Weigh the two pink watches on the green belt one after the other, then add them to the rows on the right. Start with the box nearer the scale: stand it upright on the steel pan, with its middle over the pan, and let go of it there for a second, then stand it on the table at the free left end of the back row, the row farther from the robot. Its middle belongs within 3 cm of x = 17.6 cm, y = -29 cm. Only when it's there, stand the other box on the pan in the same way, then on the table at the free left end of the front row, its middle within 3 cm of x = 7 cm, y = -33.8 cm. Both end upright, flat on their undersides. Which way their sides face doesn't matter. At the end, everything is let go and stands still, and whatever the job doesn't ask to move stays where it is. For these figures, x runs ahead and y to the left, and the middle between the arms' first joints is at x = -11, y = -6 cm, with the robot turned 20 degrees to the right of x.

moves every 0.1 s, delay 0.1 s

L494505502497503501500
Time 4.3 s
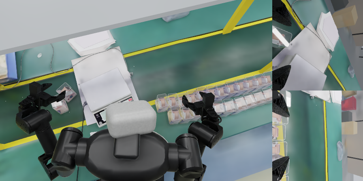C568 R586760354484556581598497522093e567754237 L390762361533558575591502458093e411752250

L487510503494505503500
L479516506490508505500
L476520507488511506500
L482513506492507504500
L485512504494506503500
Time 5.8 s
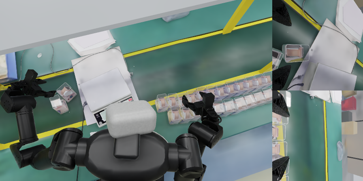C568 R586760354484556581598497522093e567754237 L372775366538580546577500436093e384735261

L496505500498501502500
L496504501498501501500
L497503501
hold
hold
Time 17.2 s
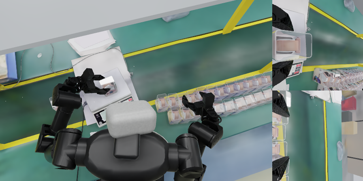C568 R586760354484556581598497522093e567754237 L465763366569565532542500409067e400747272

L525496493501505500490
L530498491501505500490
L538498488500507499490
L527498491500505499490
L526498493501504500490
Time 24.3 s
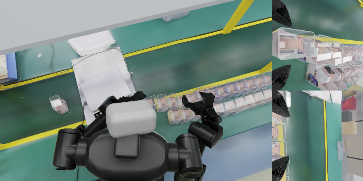C568 R586760354484556581598497522093e567754237 L529797347573565522529499404092e426757274

L501497502
hold
hold
L494488499
L488478497
L478464495
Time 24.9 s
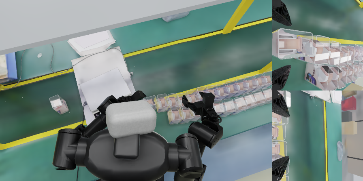C568 R586760354484556581598497522093e567754237 L527792347574564522529499404093e424756274

L472456493
L462458494
L455465495
L454482497
L459491499
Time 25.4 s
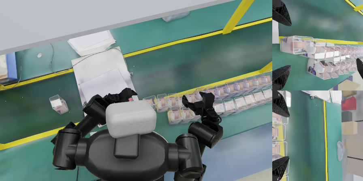C568 R586760354484556581598497522093e567754237 L511775343574564522529499404093e414754273

L460497498
L474498499
L474500499
L469499497500499500500
L459500499500497501500
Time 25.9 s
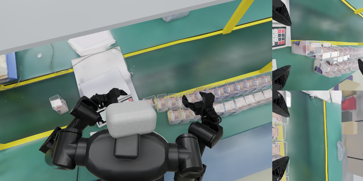C568 R586760354484556581598497522093e567754237 L496773341574564522529499404093e404750265

L474501499
L474501499500494501500
L469500498500490500500
L464501498500488500500
L463501498500486500500
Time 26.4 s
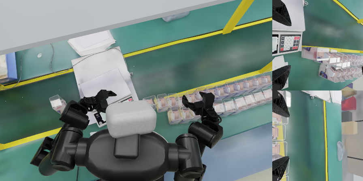C568 R586760354484556581598497522093e567754237 L481773341571564530539500408093e399746251

L462501498500483501500
L473501499500488501500
L474502498499488500500
L467502499500484500500e523496463
L474502498500487500500e520497471
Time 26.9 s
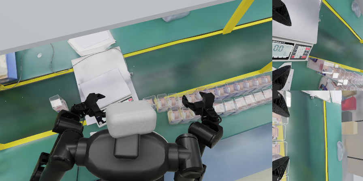C568 R586760354484556581598497522093e567754237 L465773340562564546560500420093e404743234

L475503498499487500500
L467502499500484500500
L474502498500488500500
L473503498499488500500
L467503500500484500500
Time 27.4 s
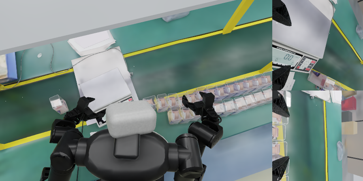C568 R586760354484556581598497522093e567754237 L451774339549564559577499437093e415741220

L474503499500487500500
L474504498499488500500e510493486
L467503499500485500500e512493487
L473504498499488501500
L474504498499487501500
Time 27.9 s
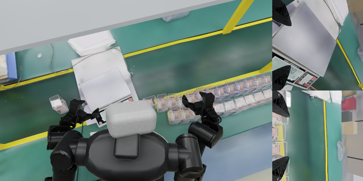C568 R586760354484556581598497522093e567754237 L438775339535564568590499455093e423739214

L468503499500484500500
L474503499500488500500e506494492
L473504498500488500500e501494493
L465505497499485501500
L473504497499488500500
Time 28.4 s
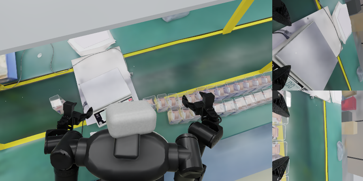C568 R586760354484556581598497522093e567754237 L422777338516564575598499480093e429738211

L475503499500488500500
L467504499500484500500e499498498
L473504498499488500500
L471504497499488501500
L467504499500484501500e496500500
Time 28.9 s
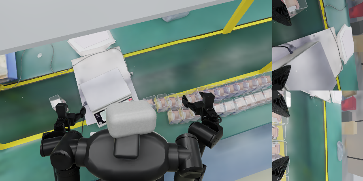C568 R586760354484556581598497522093e567754237 L410778337500564577600498502093e432738211

L474504498500488501500
L473504498499489501500
L466505498499484500500
L473503499500488500500e493501502
L475503498500489500500e495502503
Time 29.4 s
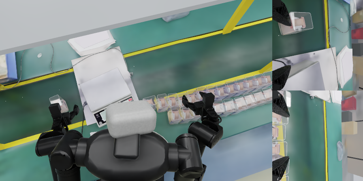C568 R586760354484556581598497522093e567754237 L397780337482565574597499524093e431740213

L471504497500488500500
L472504499500488500500
L484502499500493500500
L488501500500496500500e488497499
L486502499500496500500e485495498
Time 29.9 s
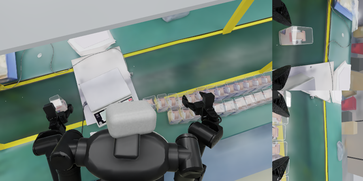C568 R586760354484556581598497522093e567754237 L386780336471564571592498540093e430741215

L484504497499496501500
L488503498499496500500
L490501500e486495498
L491501500500498500500e481490494
L491503497
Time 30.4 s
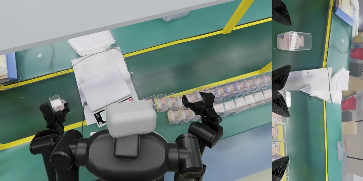C568 R586760354484556581598497522093e567754237 L381781336467564569589498545093e426740215

L495503498499498500500
L495502499
L494501500e482488494
L495501500500499500500e476483492
L498504497
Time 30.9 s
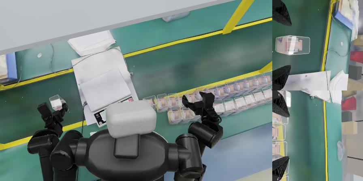C568 R586760354484556581598497522093e567754237 L378781336465564568588498547093e421737213

L501504498
L501502499
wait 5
L498509505
L496517511500499501500
L496525516
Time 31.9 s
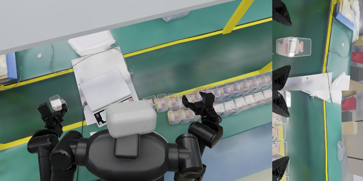C568 R586760354484556581598497522093e567754237 L377784336464565567588499548093e417735213

L497525516e482502512
L497523513499501500500e479498510
L497518508
L498515507
L498511508
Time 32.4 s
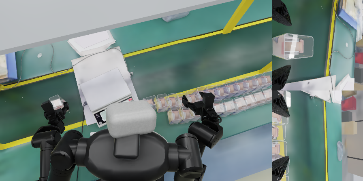C568 R586760354484556581598497522093e567754237 L375794342463565567588500548093e411737218

L498510507e491499505
L498507506e490497504
L499507503
L500506502
L499504503
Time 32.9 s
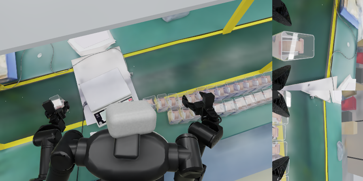C568 R586760354484556581598497522093e567754237 L374799344463565567588500548093e408737220

L499503504
L499504504
L499504504e494498503
L500502503e494497501
hold
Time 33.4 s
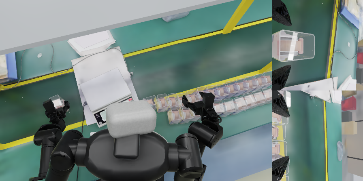C568 R586760354484556581598497522093e567754237 L373801345463565567588500548093e407738221

hold
hold
hold
L500499500500499500463
L500500500500499500463
L501499501501500500468
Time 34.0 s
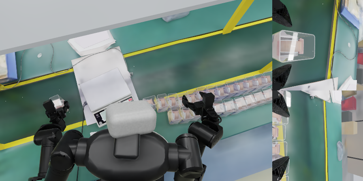C568 R586760354484556581598497522093e567754237 L373801345463565567588500548080e407737221

L501499501501500500484
L499499500500500500490
L499499500500500500490
L499500500500500500490
L499487500
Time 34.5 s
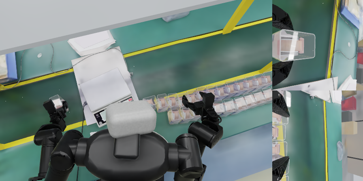C568 R586760354484556581598497522093e567754237 L373801345463565567588500548067e406737221

L499474500
L498454502501507501490
L498444503501513501490
L496441502501516502490
L497444502501518502490
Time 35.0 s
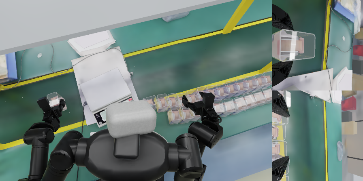C568 R586760354484556581598497522093e567754237 L375785345473566570593498537067e400730219

L506450504501519503490e478474498
L515454507501519503490e481479503
L527468510501517501490
L530481511501515501490
L530492509500513500490
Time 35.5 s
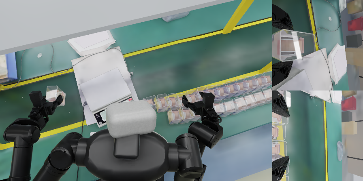C568 R586760354484556581598497522093e567754237 L383765348496565576600500506067e390719219

L530496509500513501490
L534499510500514501490
L534500509500513500490
L534499509500513499490
L536499510500515500490
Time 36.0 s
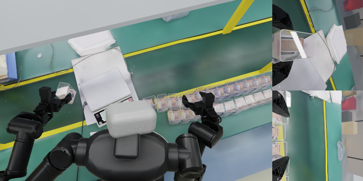C568 R586760354484556581598497522093e567754237 L399763353513565575599500483067e384716224

L533499510501514500490e490501518
L533500510500513500490e490502519
L535500510500514499490
L533498509500513500490
L531500509500513500490
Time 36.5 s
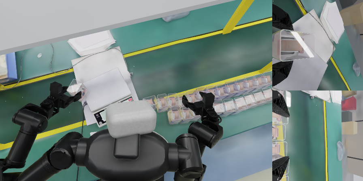C568 R586760354484556581598497522093e567754237 L417763358532565569591500458067e377714235

L535500510500514500490
L532500509500513500490
L533499509500513500490
L534500510500514500490
L532500509500513500490e491492532
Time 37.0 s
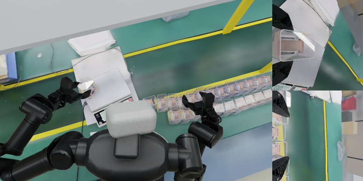C568 R586760354484556581598497522093e567754237 L433763363547564560579500438067e371709249

L531502509500513500490e493489534
L531502510500512500490
L528503508500511500490
L519504505500508500490
L513508503500505500490
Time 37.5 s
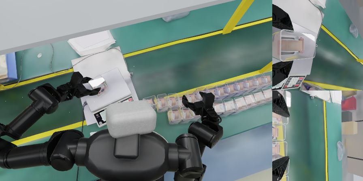C568 R586760354484556581598497522093e567754237 L446764367558564551566500425067e367702264

L510511502
L508511502
L507509501499501501490
L505507501
L502507501500502501490
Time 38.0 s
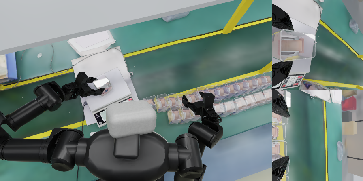C568 R586760354484556581598497522093e567754237 L451768368559564549563500423067e366695273

L504504502
L504502503
L504502502
L504503502
L503502501
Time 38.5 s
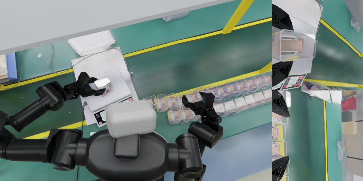C568 R586760354484556581598497522093e567754237 L453770369560564548562500422067e367700273

L502501501
hold
hold
hold
L500500500499501500527
